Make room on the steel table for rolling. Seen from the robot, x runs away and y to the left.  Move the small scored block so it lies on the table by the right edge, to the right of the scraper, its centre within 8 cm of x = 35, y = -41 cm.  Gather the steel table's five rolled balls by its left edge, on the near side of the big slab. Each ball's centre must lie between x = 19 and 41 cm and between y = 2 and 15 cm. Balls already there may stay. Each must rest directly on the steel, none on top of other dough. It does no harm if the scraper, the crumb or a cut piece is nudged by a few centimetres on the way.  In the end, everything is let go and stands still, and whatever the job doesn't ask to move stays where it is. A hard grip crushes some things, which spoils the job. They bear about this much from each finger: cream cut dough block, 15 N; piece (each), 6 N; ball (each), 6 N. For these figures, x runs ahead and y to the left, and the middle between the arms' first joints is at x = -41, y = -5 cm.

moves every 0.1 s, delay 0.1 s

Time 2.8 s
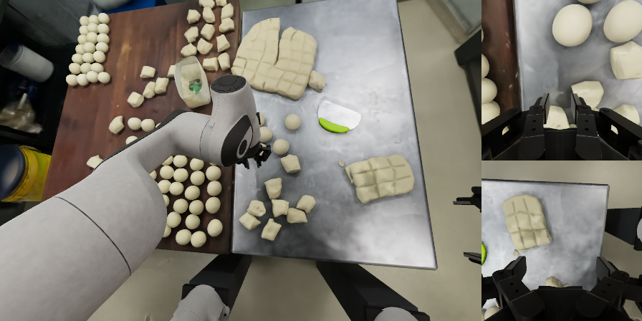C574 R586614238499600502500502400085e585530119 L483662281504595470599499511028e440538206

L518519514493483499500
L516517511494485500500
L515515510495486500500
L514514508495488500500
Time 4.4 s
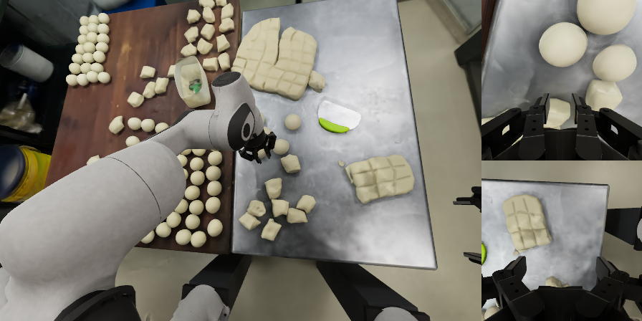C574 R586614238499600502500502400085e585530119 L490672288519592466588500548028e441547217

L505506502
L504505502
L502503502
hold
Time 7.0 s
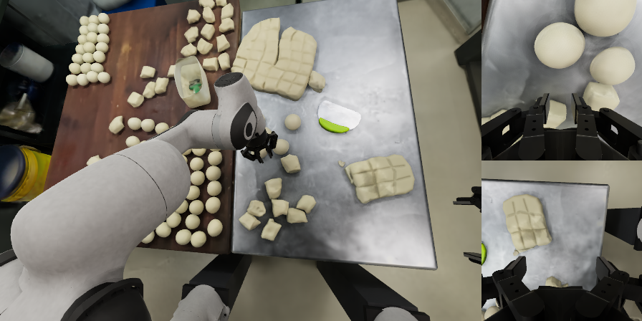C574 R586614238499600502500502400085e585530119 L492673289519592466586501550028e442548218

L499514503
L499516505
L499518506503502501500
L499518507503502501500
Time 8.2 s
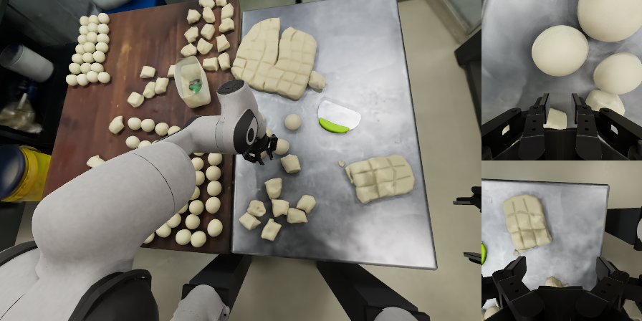C574 R586614238499600502500502400085e585530119 L492679289519592467586500551028e443550220

L495520507503504502500
L495521507503504501500
L495521508503504501500
L495520508503504501500
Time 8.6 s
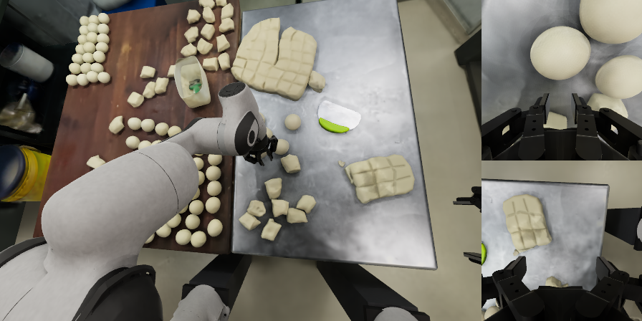C574 R586614238499600502500502400085e585530119 L492681288519592467586501551028e443551221

L496520508503504501500
L496519508503505501500
L496519508503505501500
L496520509504505501500
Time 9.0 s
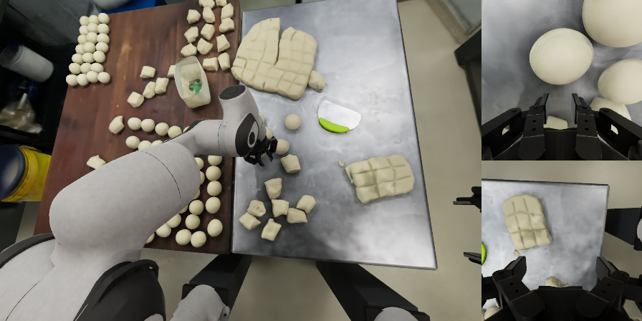C574 R586614238499600502500502400085e585530119 L492684288519592467586501551028e443552222

L496520509504504502500
L496520509503504502500
L496520508503505502500
L496520509503504501500
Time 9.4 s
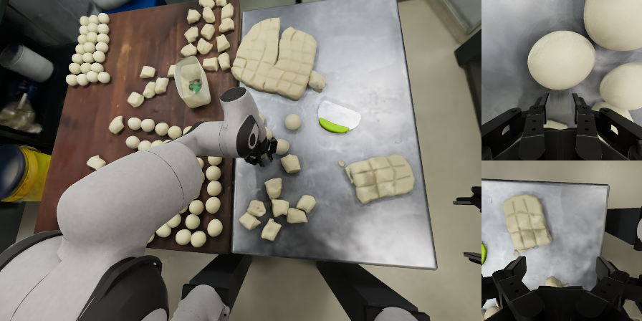C574 R586614238499600502500502400085e585530119 L492686288519592467586501551028e443553223

L496520510503504501500
L496520510503504501500
L497520510503504501500
L497520510503505501500
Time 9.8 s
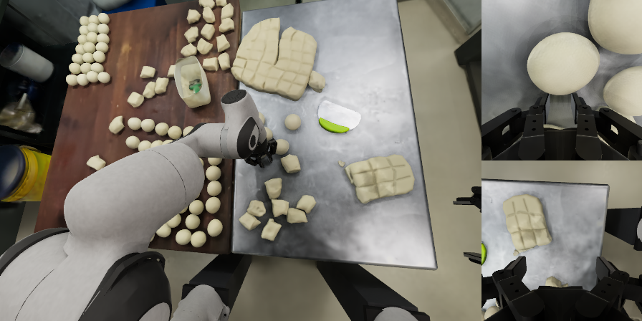C574 R586614238499600502500502400085e585530119 L492688288519592467586501551028e443554223

L497521510503505501500
L497524510503505501500
L497526510503504501500
L500500500500500500500
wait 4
L498498504502502501500
L495495508503504501500
L493497511503504501500
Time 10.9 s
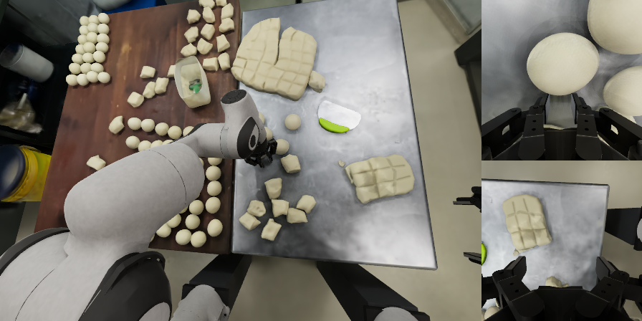C574 R586614238499600502500502400085e585530119 L492688288519592467586501551028e443554223

L491499514503504501500
L489502517502504501500
L488505520502505501500
L487505523501505501500
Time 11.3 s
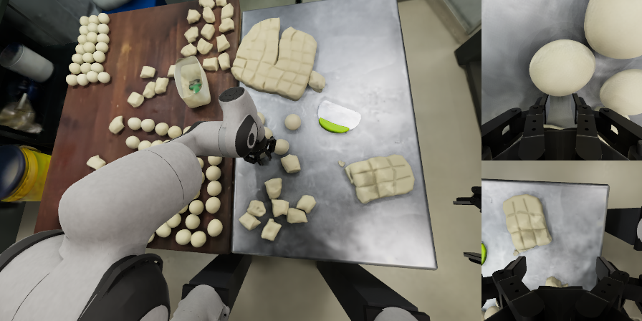C574 R586614238499600502500502400085e585530119 L490686290519593468586500551028e443554223

L488507525501505501500
L488509527501505501500
L487511528502505501500
L486513529502505501500
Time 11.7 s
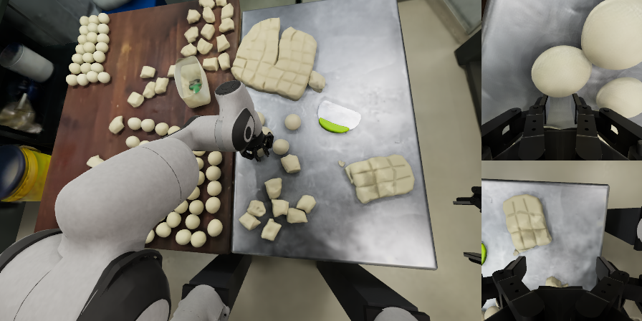C574 R586614238499600502500502400085e585530119 L488684294519593468586500551028e443555224

L485513530502505501500
L484513533502505501500
L483513535502505501500
L483513536503504501500
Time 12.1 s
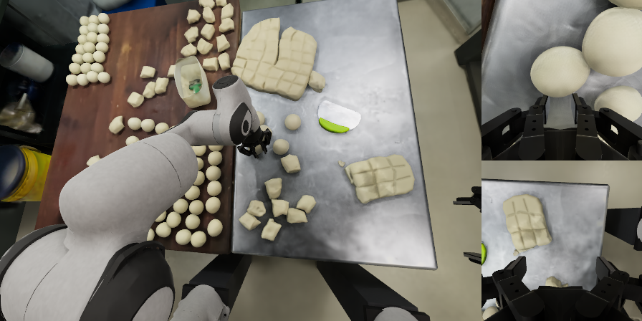C574 R586614238499600502500502400085e585530119 L486684297519592467586501550028e443557225

L483513537503504501500
L484513537503504501500
L484513537503504501500
L483513537504504501500
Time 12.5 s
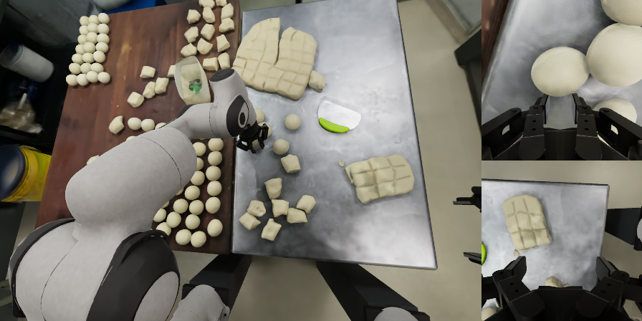C574 R586614238499600502500502400085e585530119 L484684302519592466586501550028e442560227

L483513537504504501500
L483513537504503501500
L482513537503503501500
L482513537504503501500
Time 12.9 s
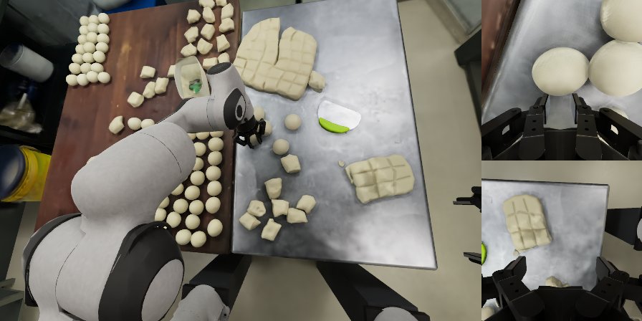C574 R586614238499600502500502400085e585530119 L482684307519592466586501550028e442563229

L482514537503503501500
L482514538504504501500
L481515540503504501500
L489510521503504501500
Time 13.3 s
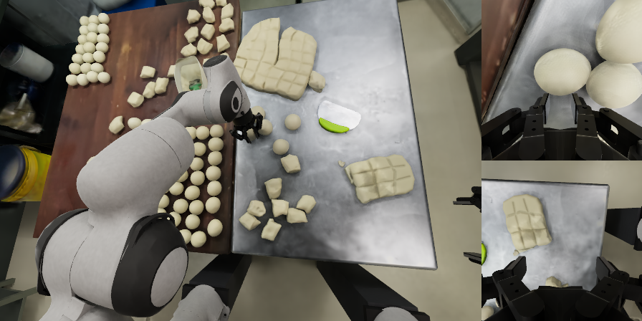C574 R586614238499600502500502400085e585530119 L479684313519592467586501551028e442567231

L497505502503504501500
L502503492503504501500
L503486489509504505500
L503468488515504508500
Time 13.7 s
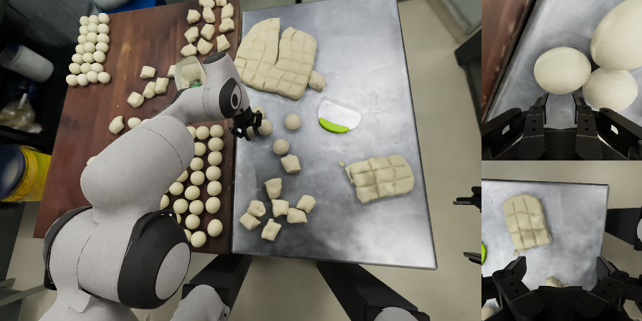C574 R586614238499600502500502400085e585530119 L479684314519593467586500551028e442567231

L516458493516498510500
L527455496514491511500
L535466500511488510500
L538482505510487510500
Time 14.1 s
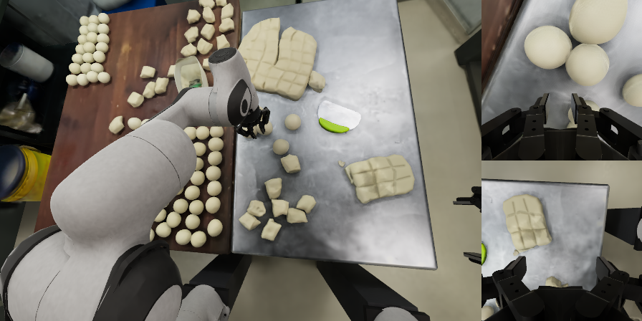C574 R586614238499600502500502400085e585530119 L489669313515597480583499556028e447556224

L533496508508489509500
L532506512508489508500
L533508515508489508500
L531508518507489508500
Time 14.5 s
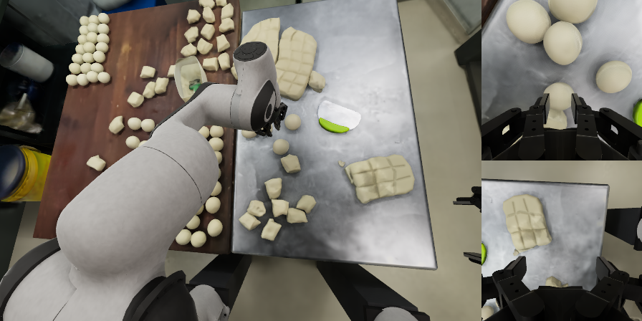C574 R586614238499600502500502400085e585530119 L501666312512598487576500565028e453553220

L535510521507489508500
L539512524508488508500
L538514525508489508500
L537517525507490507500
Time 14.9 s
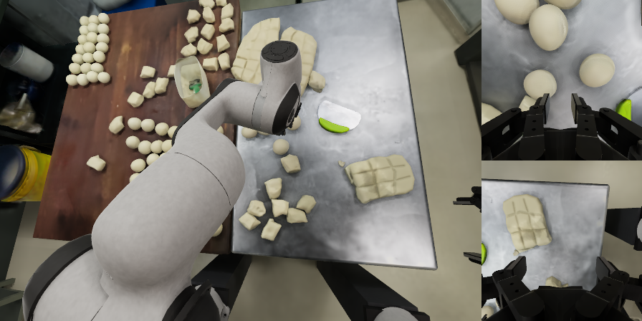C574 R586614238499600502500502400085e585530119 L514666313507599492565501576028e460556220

L533519524507491507500
L527519524506492507500
L521517522505494507500
L516515520504495506500
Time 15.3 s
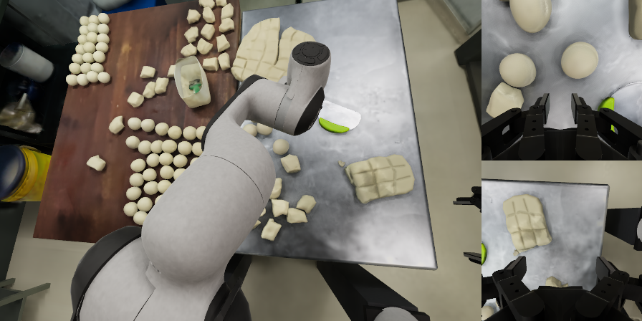C574 R586614238499600502500502400085e585530119 L523668316504600496559501581028e466561221

L509512518504497505500
L506512517504496506500
L504512516504496506500
L505512514504495507500
